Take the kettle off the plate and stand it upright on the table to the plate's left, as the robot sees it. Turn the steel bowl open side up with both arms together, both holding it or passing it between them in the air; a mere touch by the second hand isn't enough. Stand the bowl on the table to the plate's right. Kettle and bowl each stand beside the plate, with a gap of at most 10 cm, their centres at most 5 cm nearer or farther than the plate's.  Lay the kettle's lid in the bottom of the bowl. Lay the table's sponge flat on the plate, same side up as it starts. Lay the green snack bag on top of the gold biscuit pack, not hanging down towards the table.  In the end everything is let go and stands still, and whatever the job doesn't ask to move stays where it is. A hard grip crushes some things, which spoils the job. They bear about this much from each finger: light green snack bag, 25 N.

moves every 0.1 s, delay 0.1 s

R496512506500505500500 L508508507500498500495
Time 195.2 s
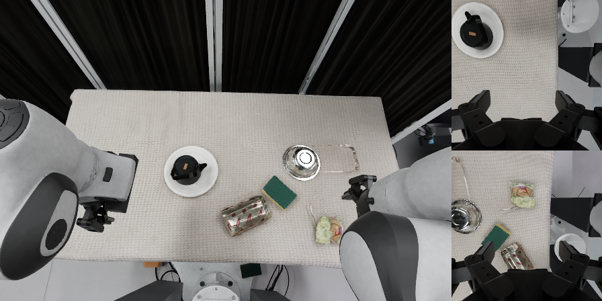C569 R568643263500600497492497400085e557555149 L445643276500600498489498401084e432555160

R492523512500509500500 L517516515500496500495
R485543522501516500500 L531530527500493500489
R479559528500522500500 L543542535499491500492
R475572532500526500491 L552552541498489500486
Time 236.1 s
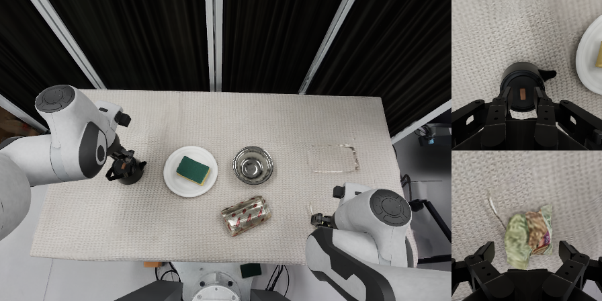C569 R584701264510599498597490476085e558549198 L426691314501600500595499469030e434553224

L497499491
L498498493
L499497496
L500497498
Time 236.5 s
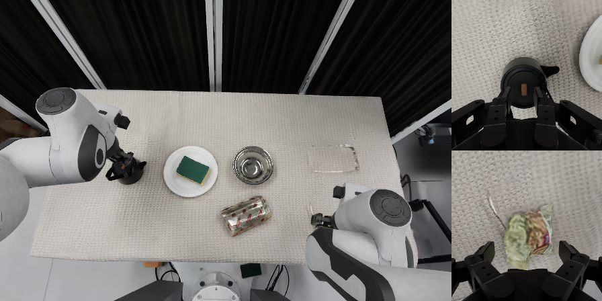C569 R585701264510599498597490476085e558549198 L425691312500600499596500471030e434553224

L501497500
hold
hold
hold
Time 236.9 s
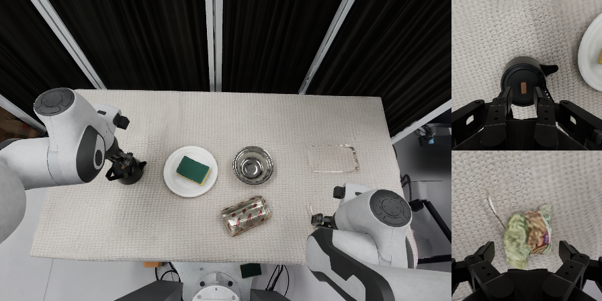C569 R585701264510599498597489476085e558549198 L426690312500600500596500470030e434553223

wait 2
R501511499 L499510498500497500500
R502521498 L499519496500494500500
R502528498 L499523497500494500500
R498532502502501504500 L499525499500496500500
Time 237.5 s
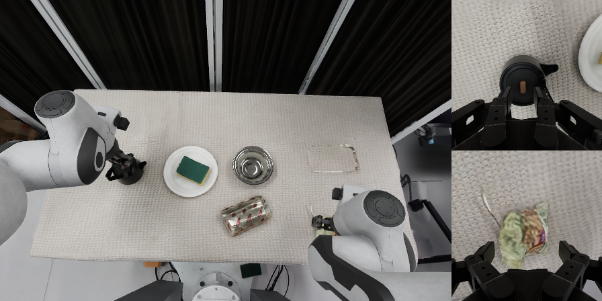C569 R587703261516599495596483478085e562550200 L426692311500600500597500474030e434553224

R495531508503502507500 L499523502
R494528512503502508500 L499520504
R493521513503502508500 L499514504
R492514512502501507500 L500509505
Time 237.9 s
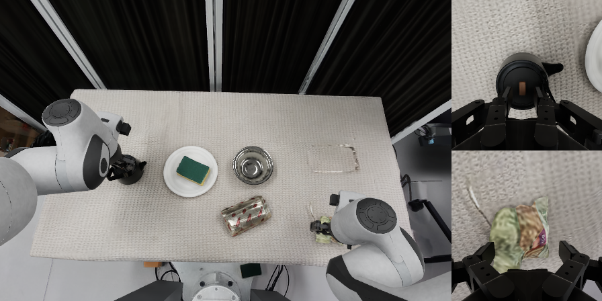C569 R587710260515599496596485477085e575552205 L425698310499600500597501475030e434554227

R492509511502501506500 L500506505
R493506510502500505500 L500505505
R495504509502500504500 L500504505
R495504508502500504500 L500504505
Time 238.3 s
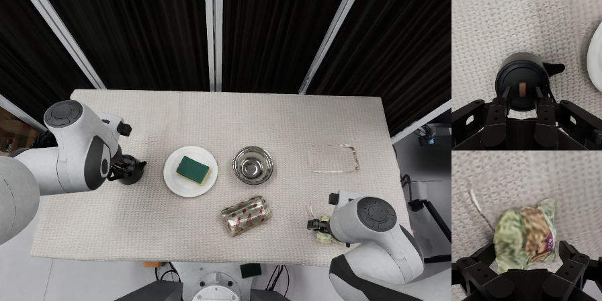C569 R587711261513599496596486476085e579553206 L425698310499600500597501475030e434554228

R496504507502500503490 L500504504500499499470
R496504505502500503490 L500504504500499499470
R497502503501500502493 L500502504500500499474
R498501501 L500502503500500500484
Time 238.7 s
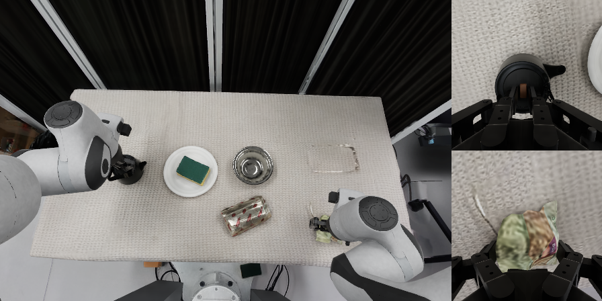C569 R586712263510599498596489476075e581554207 L425698311500600500597500477008e434555228

L500502502500501500491
L500502501499501500492
R499494499 L500496501499501500492
R500488499 L500490500
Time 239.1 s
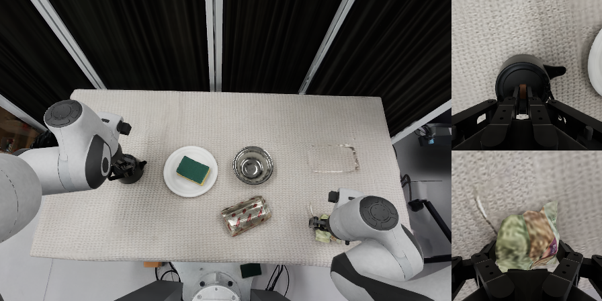C569 R585712264509600498597491476075e580554207 L425698311500600500597500477008e434555228

R500481498 L500481500
R503474496 L500471499
R506464493500499496500 L500455498
R509458490500498495500 L500440496
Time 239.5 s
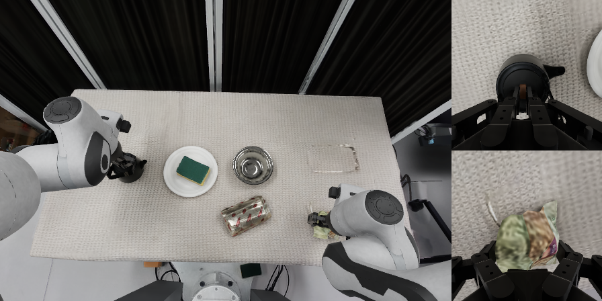C569 R583708266504600498597495474075e574552205 L426696313500600500597500477008e434554226

R511458488500498493500e407487457 L500438494
R510459486499498493500e416491455 L499441491
R508468486499498493500 L498459488
R508479486499498494500 L497474487
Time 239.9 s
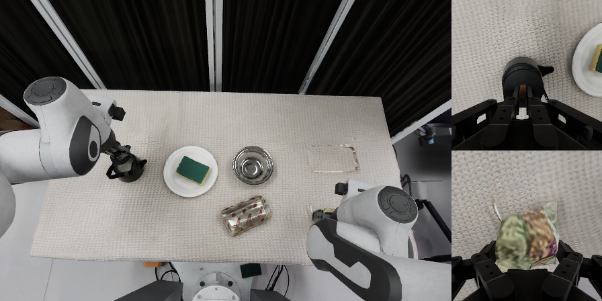C569 R584698267507600500597493475075e557549198 L426680314502600501597499476008e434551218

R507489486498499496500 L497486487
R506495486497500498500 L496492487
R504497487 L496494487
R504497488 L496493488
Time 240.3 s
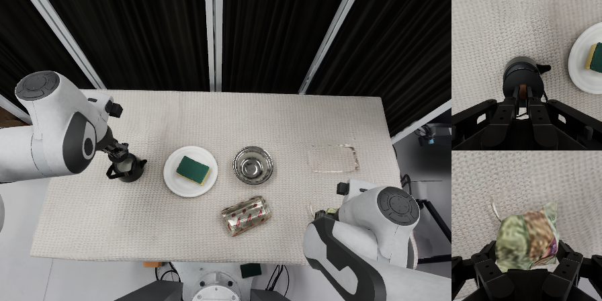C569 R585697265509600499597491476075e552549195 L426679313501600500597499475008e434550216

R503497491 L497493489
R503496494 L499493492
R501497497 L501495494
L503498496
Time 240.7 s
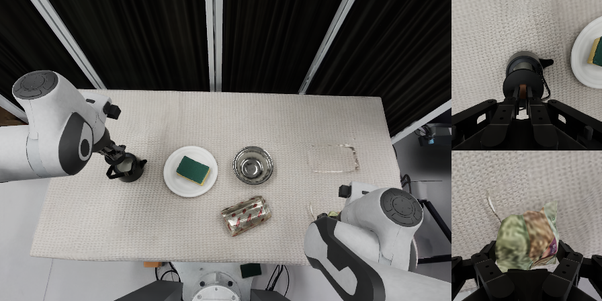C569 R586696263510599497596490476075e550549193 L425677311500600499597500476008e434550214

L503500498
R498501500 L502502500
R498501501 L500502501
R499501501 L499502502
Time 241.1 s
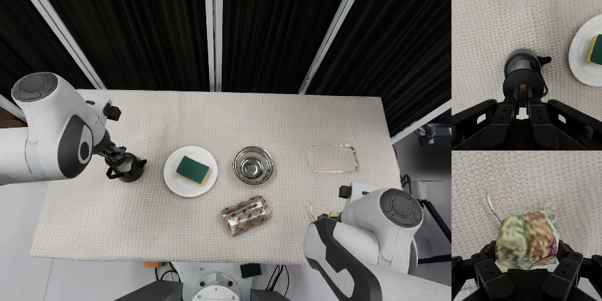C569 R586695263510599497597489476075e549549193 L426677310500600499597500476008e434550213

R499501501 L499501503
R499501501 L499501503
R499501501 L500501503
R499501501 L500501503
R499501501 L500501503
L500501503
R485501504500506500500 L500501503
R470501506500512500500 L500501503
R453500510500520500500 L500501503
R442498513500524500500 L500501503
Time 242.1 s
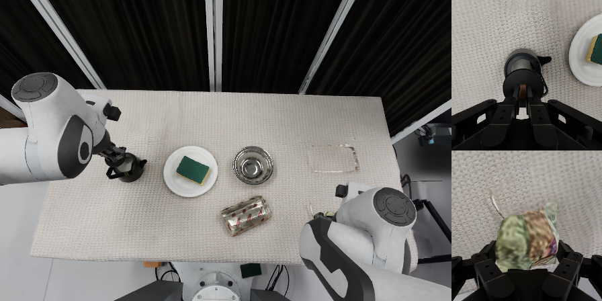C569 R580696264510599496594490468075e547549193 L426677311500600499597500476008e434550213

R437496514501527500500 L500501502
R436496515501529499500
R438495514500529499500
R439495514500530499500 L500500501
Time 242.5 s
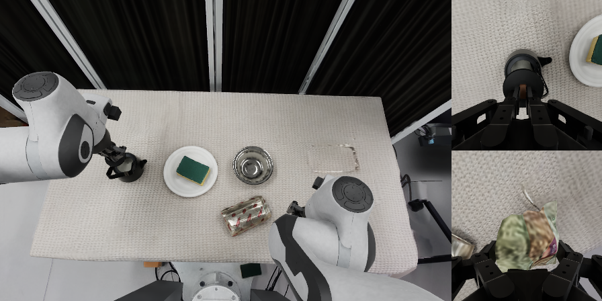C569 R560696268508599494582490444075e543550192 L425678311500600499597500476008e434550213

R439495515500530499500
R438496516500530500500
R438497516500531501500e520499522
R438497517500531501500e541498534
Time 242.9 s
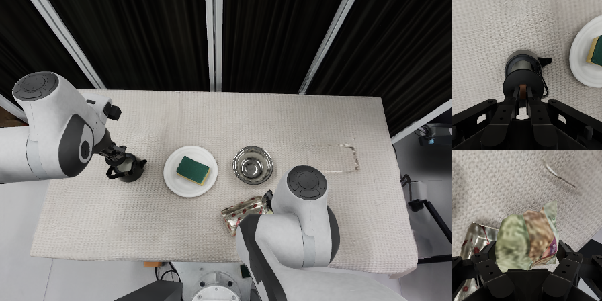C569 R538695271509599492560489420075e543550195 L425678311500600499597500476008e434550213

R445497517500527502500
R460499515500520503500
R461500517500520504500e575508554
R476509515499515502500e574513557
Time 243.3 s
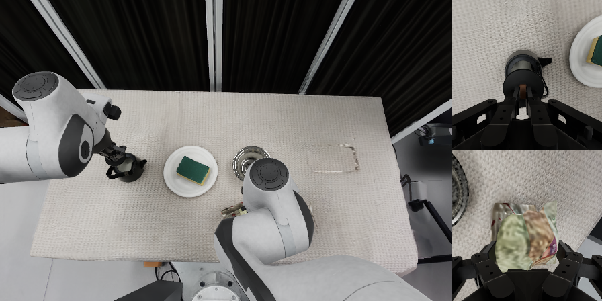C569 R525696274505599491544490411075e546551200 L425678311500600499597500476008e434550213

R484517512499512500500e578517564
R487521510500510500500e581518565
R490523510500508500500e584520567
R492520511501507499500e584519563
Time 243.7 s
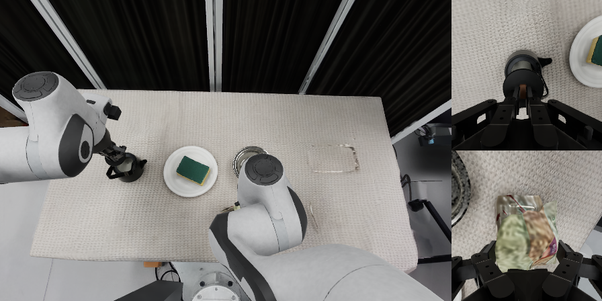C569 R523698273504599488539488409075e546552204 L425678311500600499597500476008e434550213

R494517512502505499500e584518559
R496512514503504500500e585516555
R499508515503502499500e585515549
R502503516504501499500e586513544
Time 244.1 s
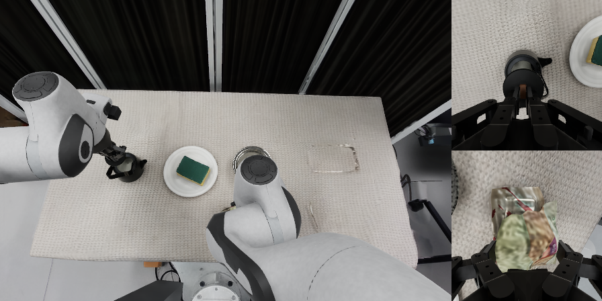C569 R521702273503599486536486408075e546553208 L425678311500600499597500476008e434550213

R502500515504501499500e585512541
R502500514504501498500e585512540
R503500514504500498500e585512540
R502501513504500499500e585512539
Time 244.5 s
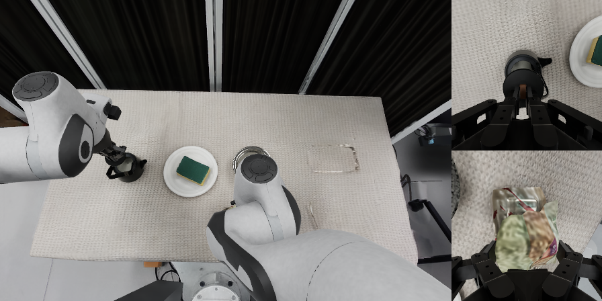C569 R521702274503599488535487407075e546553209 L425678311500600499597500476008e434550213

R501501508e585511538
R500501504e585511537
Re586510536
R498500499e586510535
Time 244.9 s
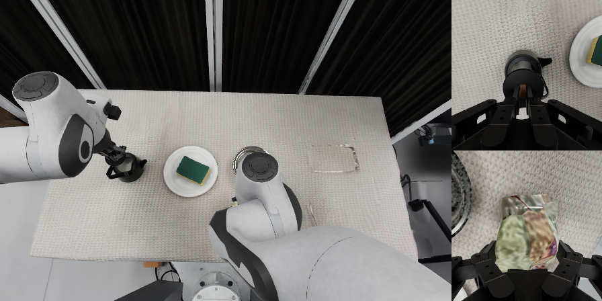C569 R522702277504599490534490407075e546553210 L425678311500600499597500476008e434550213

R497500498e586510535
R497500498e586510535
R497500498e586510535
R497500498e586510535
R498500498e586510535
R498500498e586510535
R498500498e586510535
R498500498
R498500498
R498500498500499500510
R498500498500500500510
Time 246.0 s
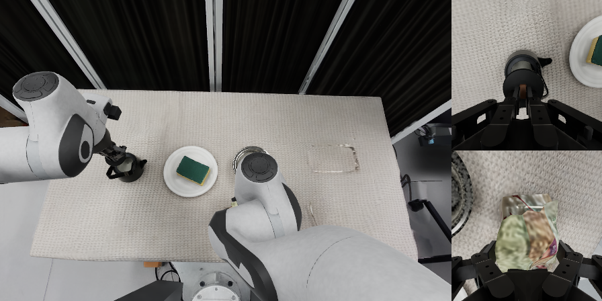C569 R522702277504599490535490407081e546554210 L425678311500600499597500476008e434550213

R499500498500500500507 L514502500500501500492
Re493500496 L529504501500502500492
R500485500e502495487 L552507502500504500492
R502470503 L570511503500504500492
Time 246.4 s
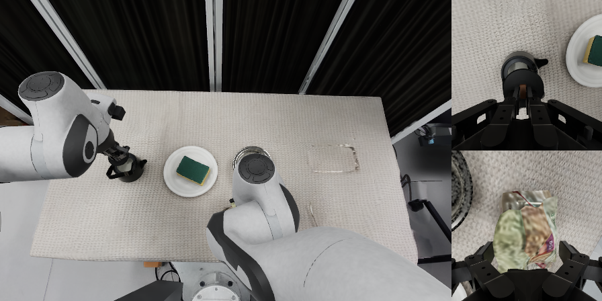C569 R520702276505599491537490408085e546553208 L431678312500600500596500473008e435550214

R511448507 L582513503500505500492
R519428509498503501500 L586515503500505500492
R547432506498504501500 L586515503500504500492
R571444501498504502500 L584514506500504500492
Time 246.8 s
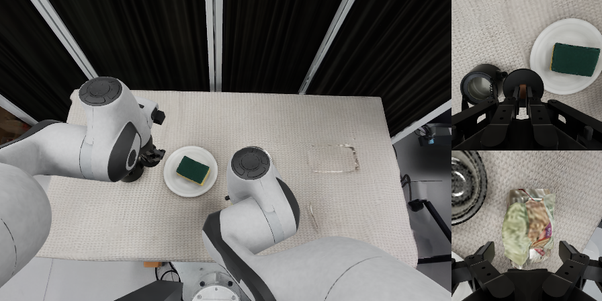C569 R520689279506600492539490408085e552551202 L456682311500600500594500465008e440551217

R592463495498504502500e579494460 L583513508500504500492
R601477489498504502500e576500462 L583514511500504500492
R596485484497503502500 L583514512500504500492
R585488481497502504500 L584515512500504501492
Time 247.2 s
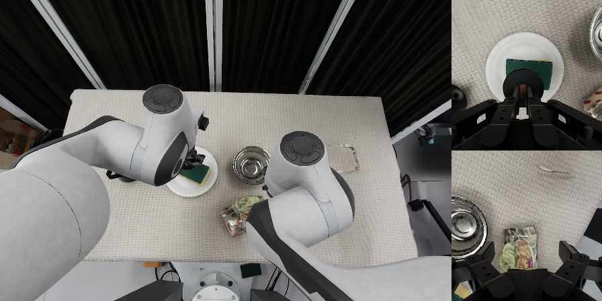C569 R549680280507599493535491407085e569549191 L485685310501600500591499458008e447554224

R565490482497501504500 L584515513500504501492
R551492485497500503500 L584516513500505502492
R533495487497500503500 L581517514500505502492
R521497489497500502500e520504488 L578519514499505502492
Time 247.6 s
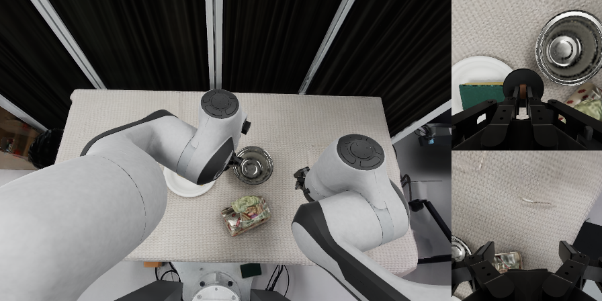C569 R561677278506600493535492407085e578549185 L511689311503600501587498451008e455559231

R514499490497501502500 L562524513499503503492
R512500490496501502500 L548530512499502503492
R510500490496501502500 L529535511499500504492
R510500490496501501500 L517538510499499504492
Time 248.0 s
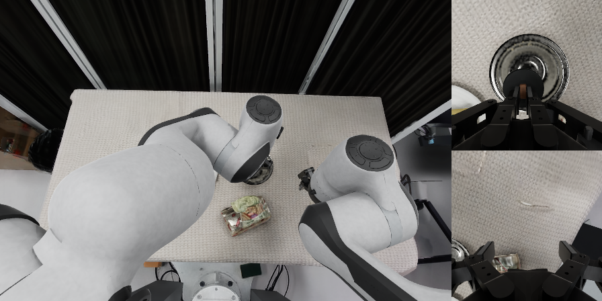C569 R562678277505600492536490407085e580550184 L526698311502600499585498448008e462566239

R509499493 L508535510500499503492
R506498496 L504531510
R503498498 L502523510502499502492
L501517509502498502492
